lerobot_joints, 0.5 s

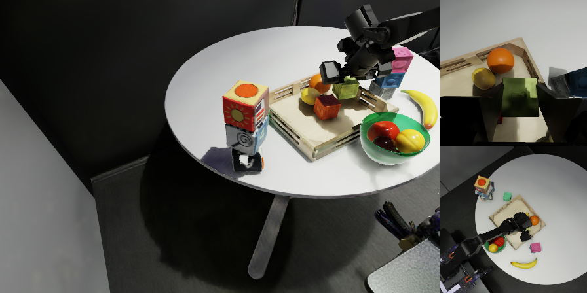R joints -3 136 100 -21 10 14, 568 -60 92, 53 -20 -83, -34 -94 1, 44. Camera 64 545 572, 66 -23 -72, -42 -90 -10
{"j1.pos": -3.1, "j2.pos": 135.7, "j3.pos": 99.7, "j4.pos": -21.1, "j5.pos": 9.8, "j6.pos": 14.0, "grip.pos": 52}

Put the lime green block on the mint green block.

{"j1.pos": -4.6, "j2.pos": 133.4, "j3.pos": 98.8, "j4.pos": -20.7, "j5.pos": 5.2, "j6.pos": 6.6, "grip.pos": 45}
